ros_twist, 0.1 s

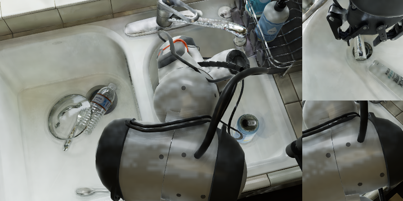R 499 -237 -106, 27 21 -94, -67 -66 -34, 88. Camera 85 -17 1001, 34 -9 -94, -25 -97 0

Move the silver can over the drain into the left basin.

twist: {linear: {x: 0.026, y: 0.002, z: -0.063}, angular: {x: 0.00, y: 0.00, z: 0.00}}
gripper: {position: 0.088}
